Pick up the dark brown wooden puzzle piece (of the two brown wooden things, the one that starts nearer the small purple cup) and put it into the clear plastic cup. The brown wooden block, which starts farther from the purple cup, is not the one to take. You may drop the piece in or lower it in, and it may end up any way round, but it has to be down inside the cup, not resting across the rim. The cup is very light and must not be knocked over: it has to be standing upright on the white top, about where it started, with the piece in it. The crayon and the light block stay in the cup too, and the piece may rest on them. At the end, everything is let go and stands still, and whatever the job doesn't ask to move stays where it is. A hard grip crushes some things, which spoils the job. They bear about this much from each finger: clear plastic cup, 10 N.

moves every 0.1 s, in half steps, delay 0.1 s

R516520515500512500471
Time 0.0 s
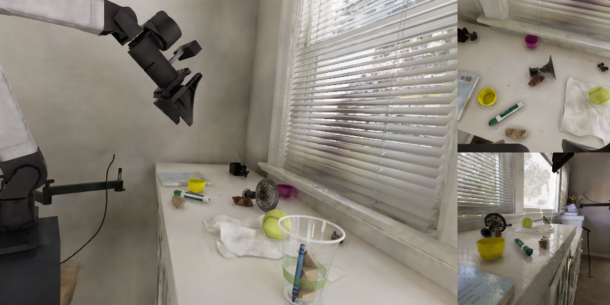C508 R476508423564567539554497416073

R531542528500524503471
R527548524497522506484
R527572521495528512506
R534574525496534510500
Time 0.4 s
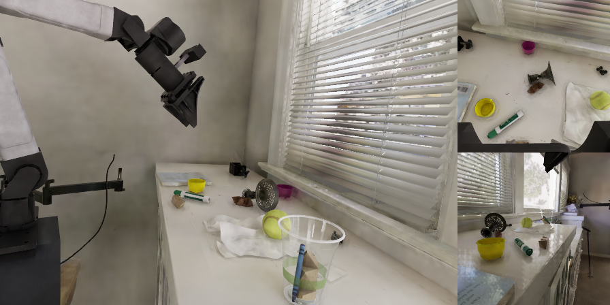C508 R480510428568564536549497413046

R534584531498536511500
R536594532496540513500
R539588532496542510500
R539582532498540509500
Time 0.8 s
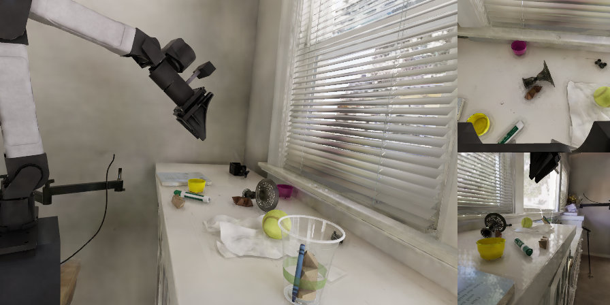C508 R488521435571567523533498406045

R544572534499542507500
R547562537500544503500
R545556537501540501500
R543564536501542501500
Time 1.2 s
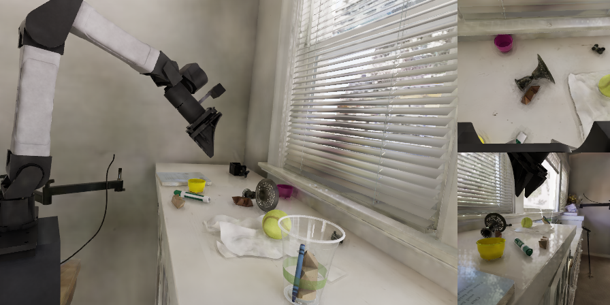C508 R494531440571569511518497402045

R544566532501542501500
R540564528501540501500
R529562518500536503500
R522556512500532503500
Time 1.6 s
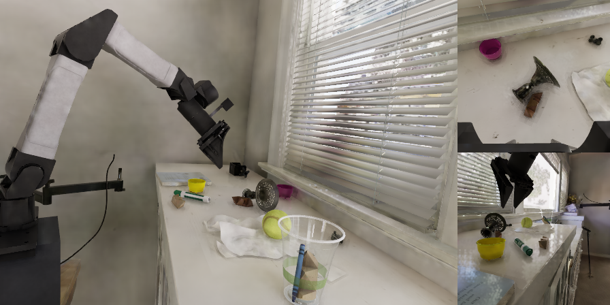C508 R502540446572569497497498400045

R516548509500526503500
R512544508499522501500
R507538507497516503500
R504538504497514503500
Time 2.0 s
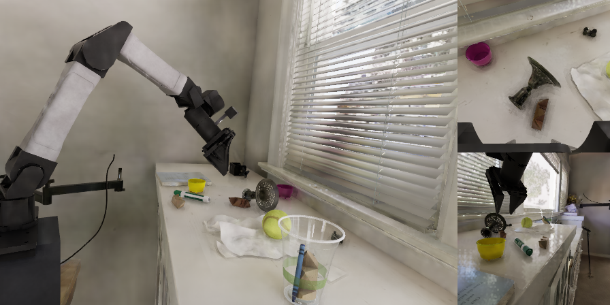C508 R505543448572569491487500401045

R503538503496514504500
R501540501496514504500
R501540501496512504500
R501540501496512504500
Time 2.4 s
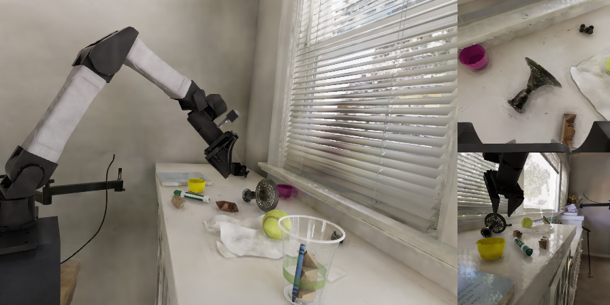C508 R507545448571569487482500402045

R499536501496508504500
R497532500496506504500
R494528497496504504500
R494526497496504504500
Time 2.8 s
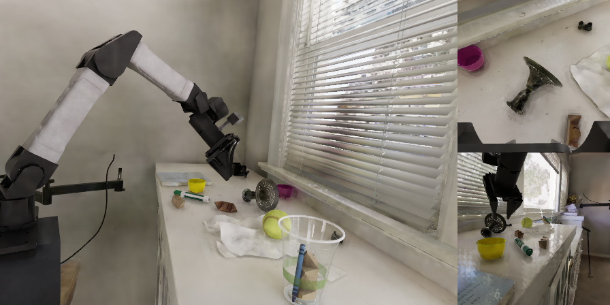C508 R508547449570569485479500402045

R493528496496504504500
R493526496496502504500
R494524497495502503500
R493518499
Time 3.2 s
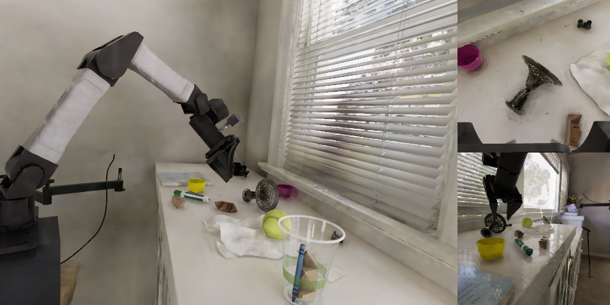C508 R508548448570570484477500403045

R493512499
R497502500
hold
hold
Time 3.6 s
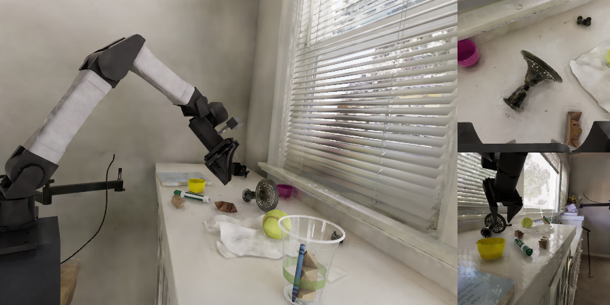C508 R507550449569570482477498403045

hold
R487500470502504510506
R473500443504506517506
R476500452506506514500
R487498440512508514500
R494498438513508512500
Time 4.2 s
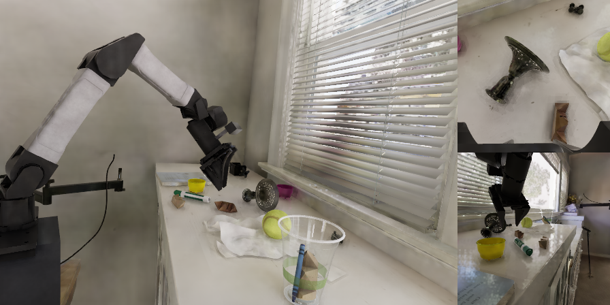C508 R503554442563575479475494403050

R494498444513508512500
R503508460513504506500
R509512478511500502500
R509514481509498502500
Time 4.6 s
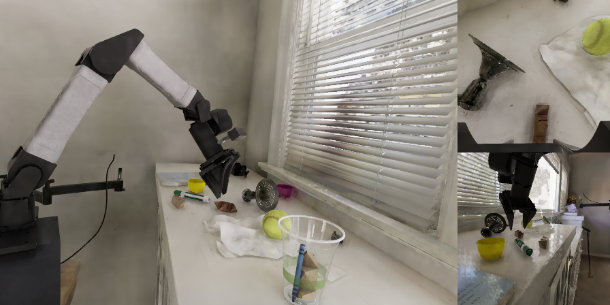C508 R503557434558578478471495405050

R509512481506498503500
R508508483
R505512486
R504516487
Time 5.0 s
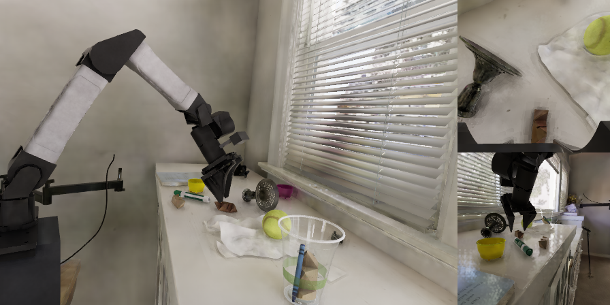C508 R505559433558579480470497405050

R504522487
R503526484
R503530484
R502530486
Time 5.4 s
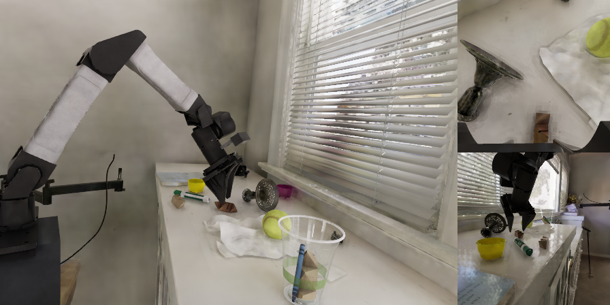C508 R507559433560578481470499404050

R498528485499498507500
R496522486
R498518487
R498518487
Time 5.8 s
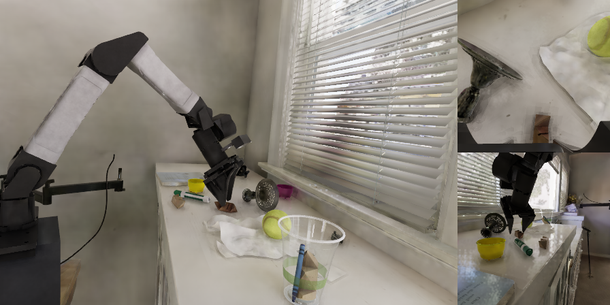C508 R507561433559578481471499404050

R498518487
R497516489
R497510495
R497504500
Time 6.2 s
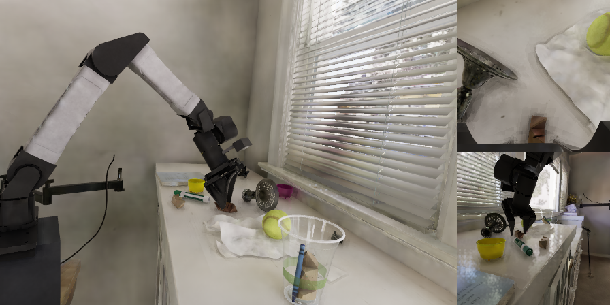C508 R507563431558579481471498404050

hold
hold
hold
hold
R501498499501502499460
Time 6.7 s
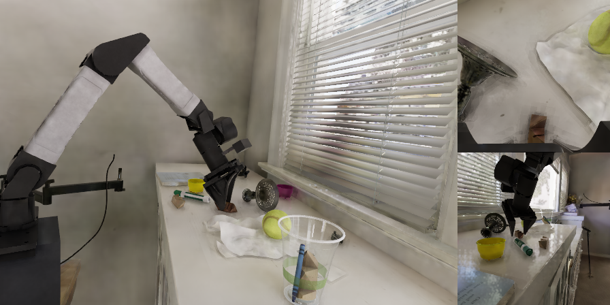C508 R506563431557580481471498404050

R503498500501502499460
R500498500500500500472
R501498499500500500490
R501498499500500500491
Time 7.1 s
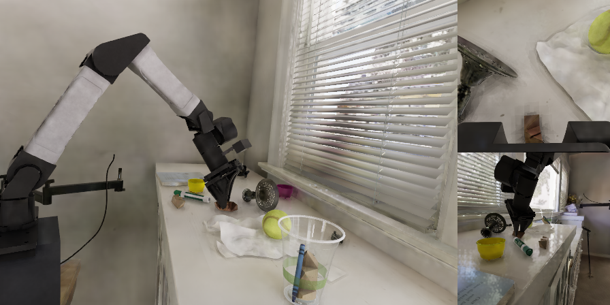C508 R506563431557580481471498404018

R501498499500500500491
R493470499
R486440498
R490400475501502501490
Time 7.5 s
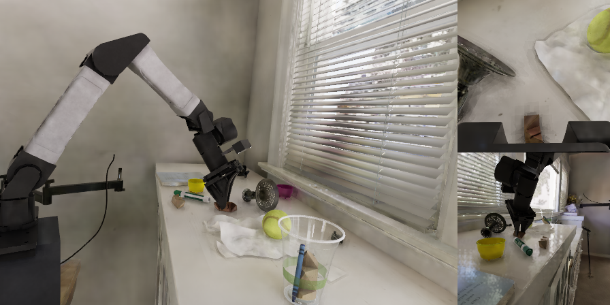C508 R504564429554581479471494404018

R505360461507502495490
R536342439511502488490
R542372457512500484490
R541392443508498488490
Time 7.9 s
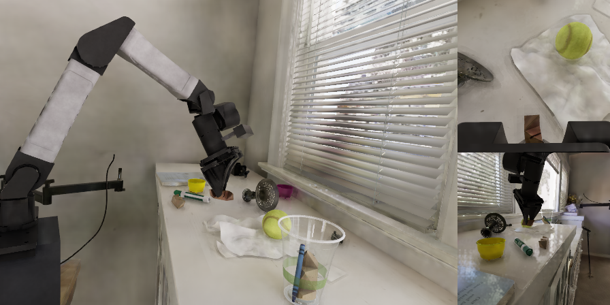C508 R504550420551583477468493405018

R529422440505496497490
R532428435504494498490
R537422431505494494490
R530426457505492491490
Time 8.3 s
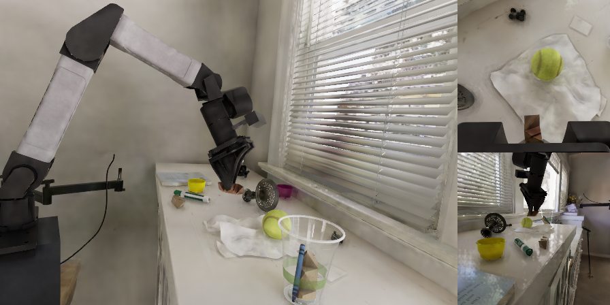C508 R508544408549584477466493406018

R529428459505492491490
R531430453505492491490
R538430437505494491490
R533436449502496491490
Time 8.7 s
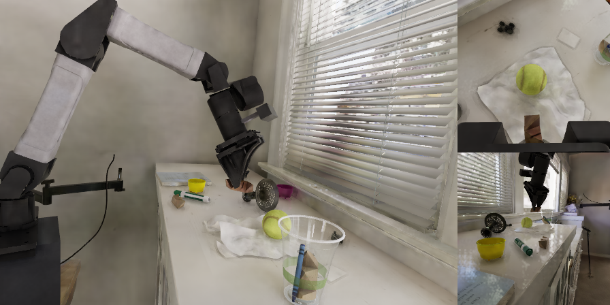C508 R512540398548585478467494406018

R531444450501494493490
R533452449503492494490
R539456436501494496490
R531466444
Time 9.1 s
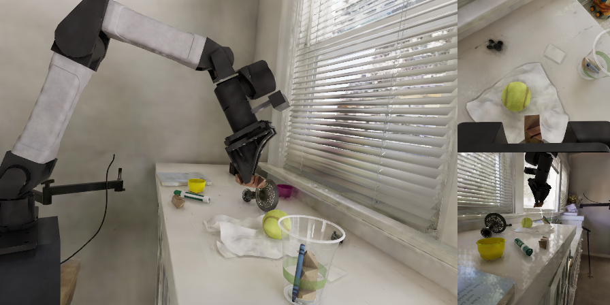C508 R517534388550584479467496406018

R532478446
R532484446500492500490
R539482433500494500490
R530480446
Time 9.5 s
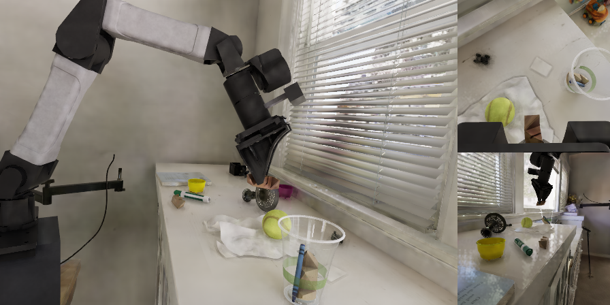C508 R522532377549584479466496406018

R532482446
R534482444500494500490
R539484433500494500490
R531486444
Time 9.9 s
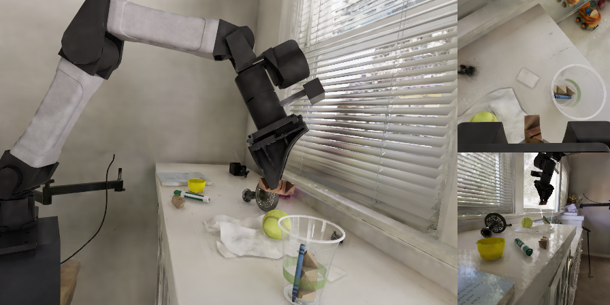C508 R526531366548585479466496406018

R530488446
R530490452501494499490
R531490450500494497490
R527492452
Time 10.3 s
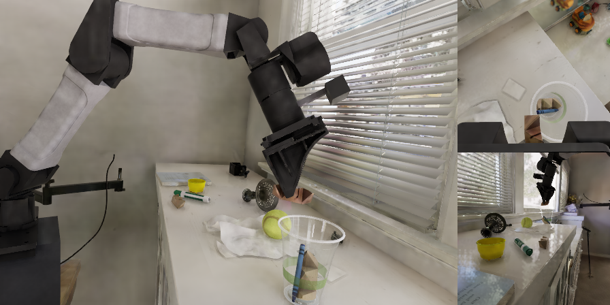C508 R531531355548585478466495406018

R518492471
R516490479500494497490
R515490484
R516490482
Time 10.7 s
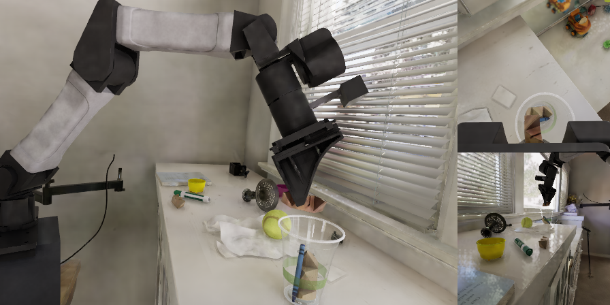C508 R533531349548585479466495406018

R513492479
R513494482
R512492484
R513492485
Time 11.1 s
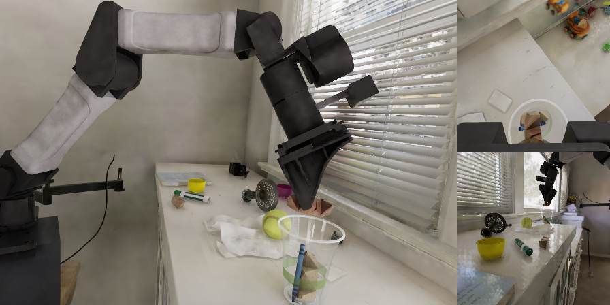C508 R534532346548585479467496406018

R512492487
R508492491
R505490497
R506490500
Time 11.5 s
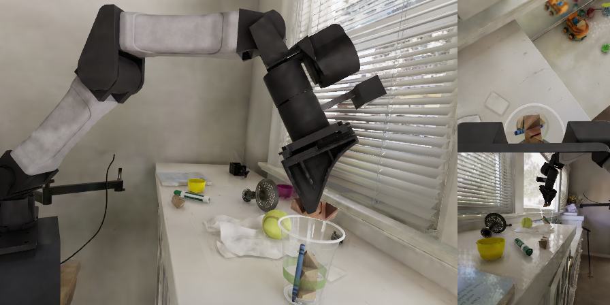C508 R535532344548585479467496406018

R506490500
R506490500
R506490500
R504492501
R503496500
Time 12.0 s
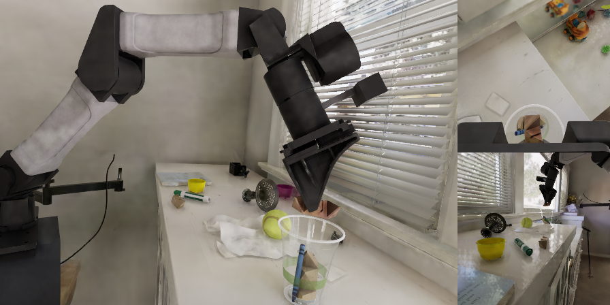C508 R535531344549585480468496405018

hold
hold
hold
hold
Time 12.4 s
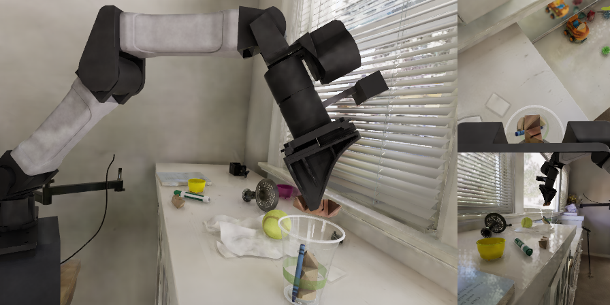C508 R536531344549585480468496405018

hold
R494514497500500503490
R487528494
R486528495
R481530497
R491510498
R493506499
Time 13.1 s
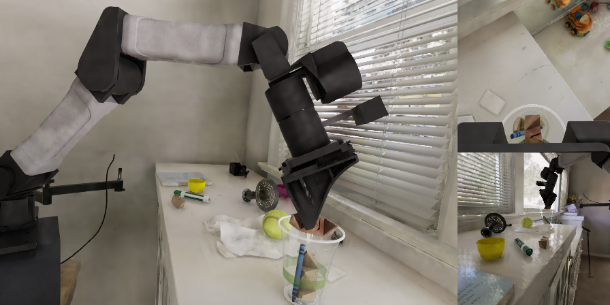C508 R535538343546587480468495405018

R490500502
R492488500
R493482499497500495490
R494480500497500495490
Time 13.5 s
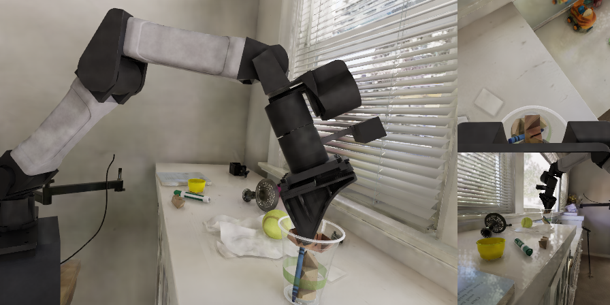C508 R535544343545587481468495405018

R494484500497500495490
R494488500497500495490
R492486500497500495490
R492478500497500495490
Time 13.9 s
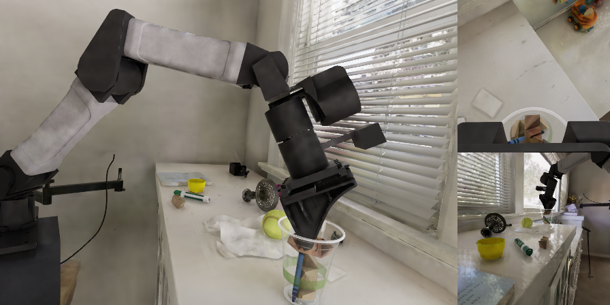C508 R535546343545587480469495405018

R493470499498500493490
R496466499497500492490
R496466499497502492490
R494466500498502493490
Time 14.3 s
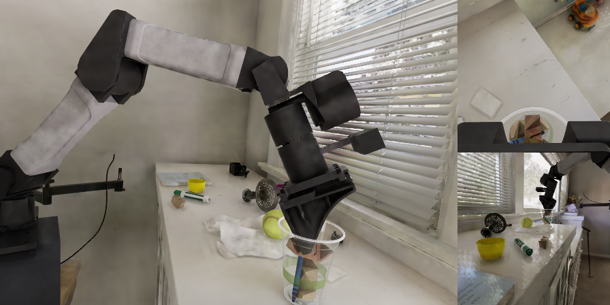C508 R535547343545587481469495405018

R496466499498502493490
R499476499
R499492499
R497506500
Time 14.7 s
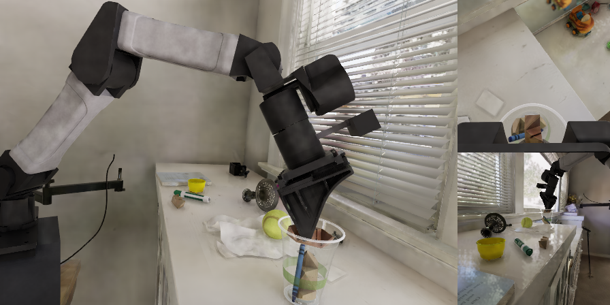C508 R534542343548585480469495405018

R497512500
R500508500
hold
hold
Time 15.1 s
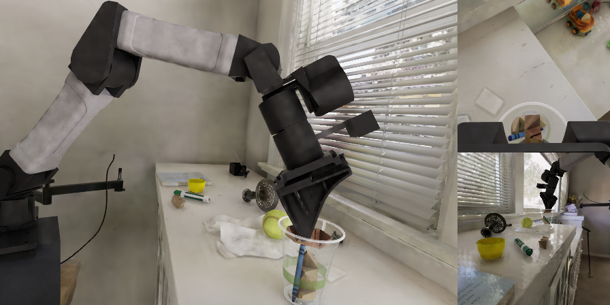C508 R534542343548586480469495405018

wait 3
R501502501500500500516
R500502500500500500516
R500504500500500500514
hold
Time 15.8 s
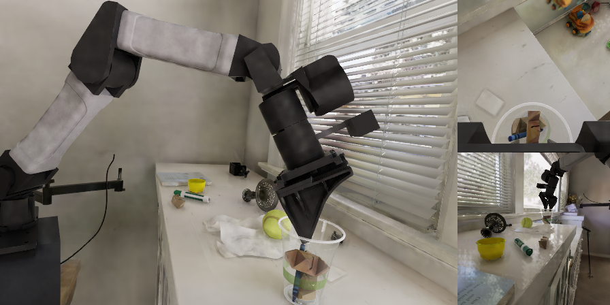C508 R534542343548585480468495405035

R499504501
R499504501
R497504500
R499504501
R496474502
R493446502500500503500
R482406505500500506500
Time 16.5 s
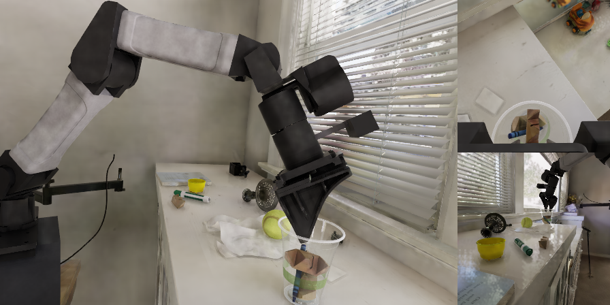C508 R532541344545587480469495405034

R485380505500500503500
R472402507500500506540
R467434510503498508540
R478478507502498510527
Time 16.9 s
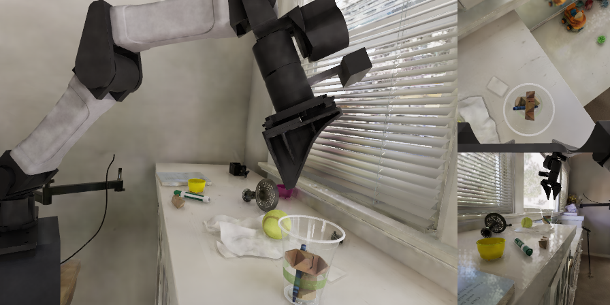C508 R526522345541589481469495405058

R499502501502498504506
R508514500
R506514500
R503510500
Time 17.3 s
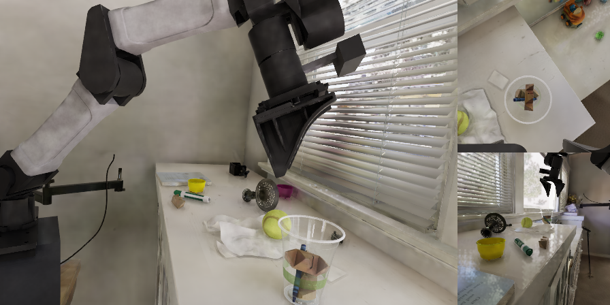C508 R524520346539590482469494405075

R503508500
R503504500
R503504500
hold
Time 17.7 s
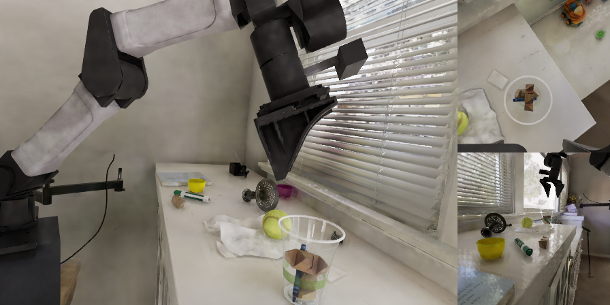C508 R524520346538591482469494405075

hold
hold
hold
hold
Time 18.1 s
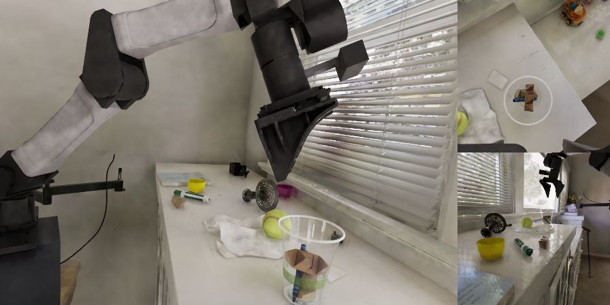C508 R524521346538591482469494405075

hold
hold
hold
hold
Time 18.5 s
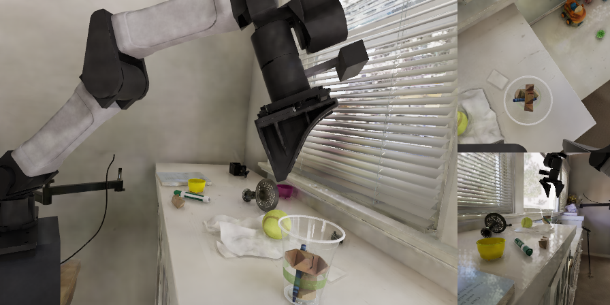C508 R524521346538591482469494405075

hold
hold
hold
hold
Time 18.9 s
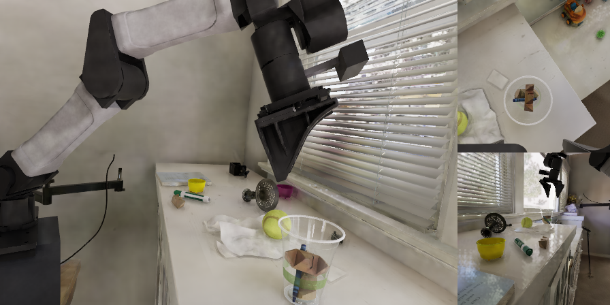C508 R524521346538591482469494405075

done
